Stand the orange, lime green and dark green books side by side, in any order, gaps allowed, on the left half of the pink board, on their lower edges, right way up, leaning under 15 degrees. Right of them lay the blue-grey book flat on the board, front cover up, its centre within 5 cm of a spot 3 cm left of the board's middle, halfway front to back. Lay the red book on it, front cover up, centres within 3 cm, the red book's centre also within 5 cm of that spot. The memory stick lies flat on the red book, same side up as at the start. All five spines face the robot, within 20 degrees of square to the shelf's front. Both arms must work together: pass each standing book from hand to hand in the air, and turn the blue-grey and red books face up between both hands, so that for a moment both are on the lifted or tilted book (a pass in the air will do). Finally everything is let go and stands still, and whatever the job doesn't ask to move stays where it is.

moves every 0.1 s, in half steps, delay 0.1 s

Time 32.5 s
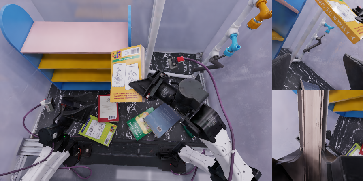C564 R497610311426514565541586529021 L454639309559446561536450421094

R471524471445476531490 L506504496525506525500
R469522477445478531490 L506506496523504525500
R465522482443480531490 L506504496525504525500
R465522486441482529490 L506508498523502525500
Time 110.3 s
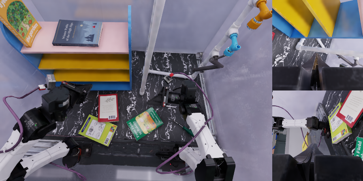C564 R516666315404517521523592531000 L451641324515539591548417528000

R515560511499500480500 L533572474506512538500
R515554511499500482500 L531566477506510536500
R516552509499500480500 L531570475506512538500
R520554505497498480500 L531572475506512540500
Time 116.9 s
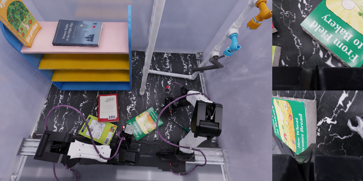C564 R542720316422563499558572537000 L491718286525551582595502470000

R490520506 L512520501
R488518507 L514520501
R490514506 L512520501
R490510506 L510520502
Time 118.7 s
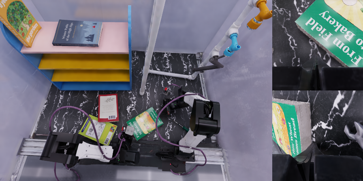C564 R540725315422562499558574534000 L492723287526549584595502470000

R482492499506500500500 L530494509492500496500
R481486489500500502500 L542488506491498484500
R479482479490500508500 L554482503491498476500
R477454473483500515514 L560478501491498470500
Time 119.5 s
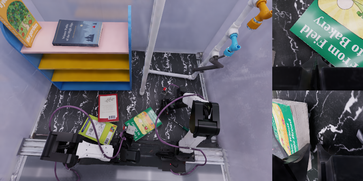C564 R538722315421561498557575532020 L492723288525549583595506469000

R460352456470500539513 L570470503492496460500
R460374458474502535509 L570470503492496460500
R445376446474502535500 L564472503492496464500
R435380443476500533500 L560476503492496466500
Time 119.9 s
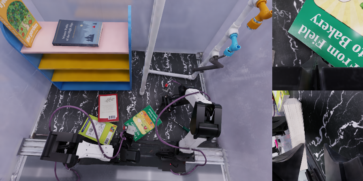C564 R536710314416554495550581529037 L492723288525550583595506468000

R431388445477498531500 L558476503493496468500
R417394436475496531500 L552480502493496472500
R411406428473496531500 L546486502493496476500
R429436433473494521500 L546486502493496476500
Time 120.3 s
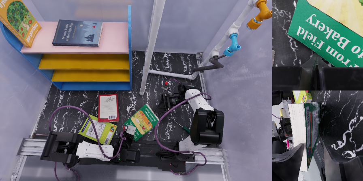C564 R528696312409542496539588528037 L492723288525550583595506468000

R451470440476494509500 L546486502493496476500
R474502459484492495500 L546486502493496476500
R479488471488498499520 L542486502493496478500
R475462475494498504519 L540486502495496480500
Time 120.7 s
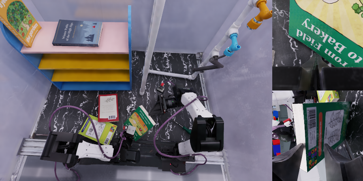C564 R520688305405530491528595517040 L492723288525550583595506468000

R475452479498500506514 L538486502495496480500
R473460487508502500519 L538486502495496480500
R469478485512504491519 L536486502495496482500
R467498484515502483512 L536484504495496480500
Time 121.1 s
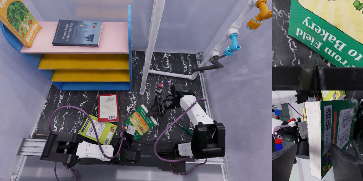C564 R516685302405530489528595516067 L493723288525550583595505468000

R473514489519504475500 L538484504495496480500
R480526501519506469500 L540482504495496478500
R484534505520506465500 L542480504495496478500
R495536512522506465486 L542480504495496478500
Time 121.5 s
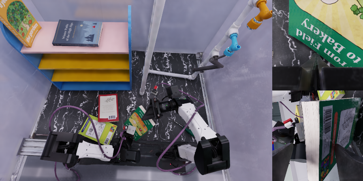C564 R512686298409539490536591522074 L493723288525550583595505468000

R505538516524506467486 L542480504495496478500
R515538521524508467479 L540480504495496478500
R519538521525506469488 L540480504495496478500
R527540523521504475460 L536484502495496480500
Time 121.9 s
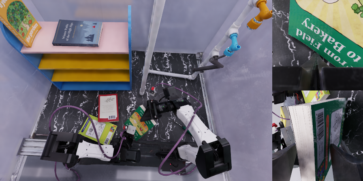C564 R512691299415552494549583527055 L493723288526550583595504468000

R533544526519502483460 L532486501495498484500
R527534521516500491460 L526490499497498486500
R510514504502500502470 L526494497495500486500
R496480496496496506476 L512490491494500492500
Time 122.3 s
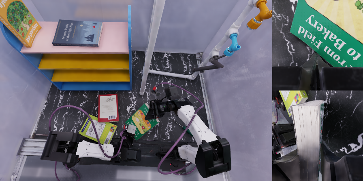C564 R517698303422562502559573534024 L494722289525549583595503469000

R492458494496496506478 L497486486494502496500
R492454494496496506478 L495486486494502496500
R502428498496498508478 L489454482494502496500
R508404504498498508490 L481426479
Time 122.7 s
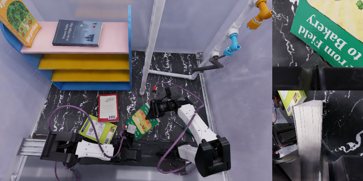C564 R518697303423563501560573534023 L494721288526549583595501470000

R508412504498498510490 L481432481
R504432504500498510490 L481454485
R500458498501498512490 L471492489499502512500
R496468496500498510490 L468512492499502518500
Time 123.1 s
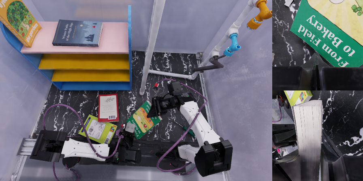C564 R519690303423564499561573533023 L496711287529549582595493471000

R494466504505498512490 L472512491499504516500
R492464506507498512490 L478510491499504514500
R492466508507498512490 L482508491498504510500
R492470508506498510490 L486506493498502508500
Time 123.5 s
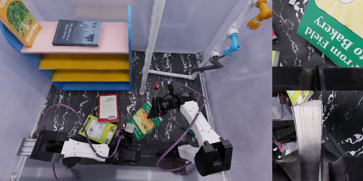C564 R519688303423563498559574532023 L494711287527550583595498470000

R496482504504498508490 L490504496
R498492500 L494502498
hold
hold
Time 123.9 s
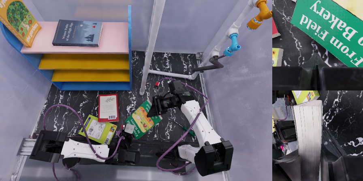C564 R518685304420560499556576534023 L492712286525551582595501470000

hold
hold
R496480504500506502490 L486478503500500492514
R492458508498512506490 L472456503499498486511
R489420515497522514490 L444428509499496474530
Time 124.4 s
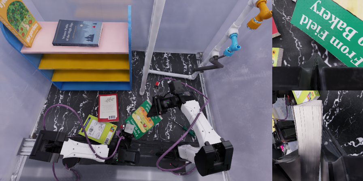C564 R518685304420560499556576534023 L492711286526551582595499470006

R485388517493528520490 L422414512499494470520
R481366515489532527490 L405414514499494468539
R479356513485534529490 L401416517499494468525
R476358511483534531490 L405420518499492468540
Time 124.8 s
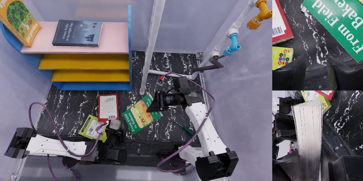C564 R516670306416553509553580528023 L482695287536547581593477472045

R477358515483536531490 L409422520501492468526
R473360523485536531490 L421420522501490470536
R471360531489536531490 L427418523501490470520
R466360540494536532490 L437408527503488472513
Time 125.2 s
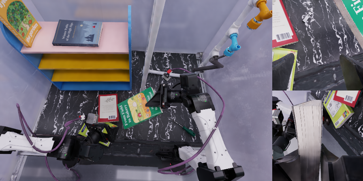C564 R514650307411542519545588514023 L469679289545540580585453475088

R462362544497536532490 L447388526502488466500
R454362544503536532490 L459372530502486464500
R454362550507540532490 L463366532502484462500
R455364556512546535490 L475368531502484462500
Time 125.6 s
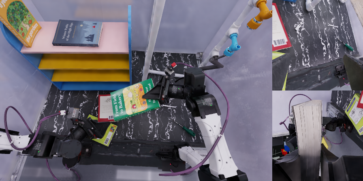C564 R508632309409531527533594504023 L461662291551531581573435479095

R457362560514552537490 L487368531504486462500
R459366560518556541490 L503370530504488462500
R463362562522558543490 L521364527506490458500
R473372561526560543490 L537370522506492458500
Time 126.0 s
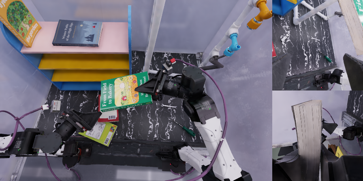C564 R500620311410522537522597498023 L457643295549520585559421484095

R483378563528560543490 L551380520506494462500
R491392560530556539490 L561392515506498462500
R493408564526556537490 L565388515506498462500
R499412568526558539490 L555392517506494462500
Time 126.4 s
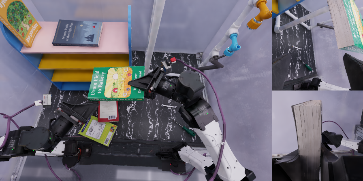C564 R495611312414510550512599499023 L461628298548510587545412485095

R501416566526556539490 L545392518506494464500
R505422564526554539490 L541396518506492464500
R511424562524552539490 L535408520504490468500
R515424557524550539490 L531418519505490472500
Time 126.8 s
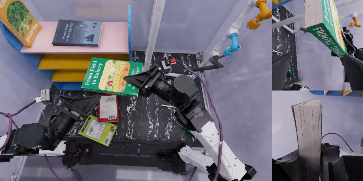C564 R491608315420503560506600502023 L466615299547501588531406485095

R516424551524548539490 L527428519503490476500
R518426547522542537490 L521440517503490478500
R520428543522540537490 L519450517503490482500
R522428541520536535490 L517456515501492484500
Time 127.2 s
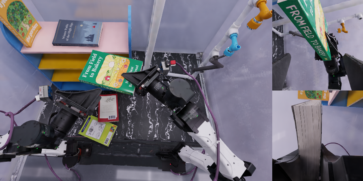C564 R490606318426498568502600505023 L469607301545496589522404485095

R522432537518536535490 L517460513501492486500
R522434535518532533490 L515462513501494486500
R522436533518532533490 L515466511501494486500
R522438533518532533490 L517468511501494488500
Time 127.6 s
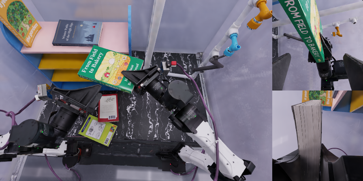C564 R490605319430494571499600507023 L470603301542494590517403485095

R521440531516530533490 L517468511501494488500
R521442529515528531490 L516474509502496490500
R523442529515526529490 L514482507502498494500
R523442527515526529490 L512486507
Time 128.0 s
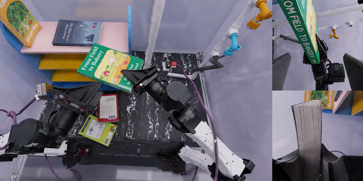C564 R490605320432492573497600508023 L471600302541492591514402485095

R521442525513524529490 L512486507
R523444523513522527490 L510486508
R525442521513520525490 L510488506
R527442517515518523490 L508492504
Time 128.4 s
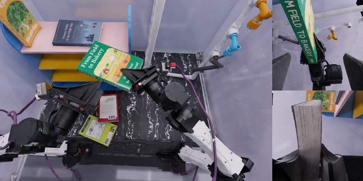C564 R489604321435490576495600508023 L471599303540492591513402485095

R525444511515514519490 L506496502
R518452507513512517490
R512464501511506512490
R508474500508504508490
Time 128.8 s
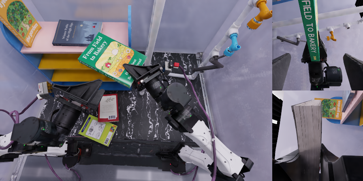C564 R492600323441483579489599513023 L472599303539491592512402485095

R502486496506500504490
R500494496
R498502496
R496506496
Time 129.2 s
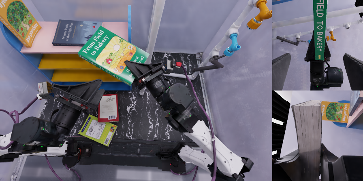C564 R493596324444478580485598516023 L472598303539491592512402485095

R496508498
R496508498
R496508498
R498506498
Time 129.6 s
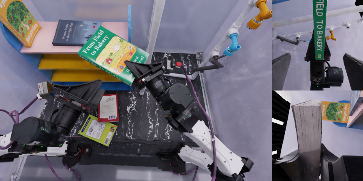C564 R493597324444478580485598516023 L472598303540491591512402485095

R498504498
R498504498
R498504498
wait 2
L515498523500498500500
L530494545502498502500
L530494543
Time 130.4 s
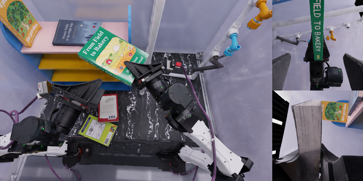C564 R492597324443479580486598516023 L472598305538490592512402485095

L542500542500504502492
L544502536500508500492
L532494541500506496494
L528492533500506494500
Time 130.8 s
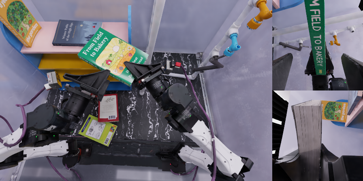C564 R492598323443479579486598516023 L477598313536492593517403484088

L523488523500508492479
L519488519500506492479
L517490519500506492484
L517492517500504492500
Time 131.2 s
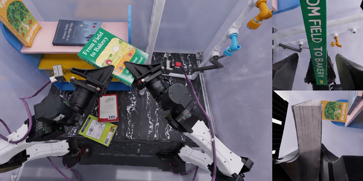C564 R492598323443479579486598516023 L479598318538492592517403484068

L515492517500504492500
L515490513500502492500
L511488514500502490471
L511486512500502490471
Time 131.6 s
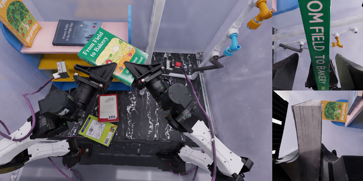C564 R492598323443479579486598516023 L481599320538492592518403484064

L506488508500502490460
L504488506500502490460
L504490502500500492465
R502494500 L502498504500500496477
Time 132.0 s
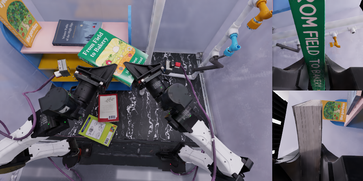C564 R492598323443480579487598515023 L482597321539491592515402484023

R502494500 L502498504500498496477
R502494500 L502498504500498496477
R502494500 L502498504
R502494500 L502498504
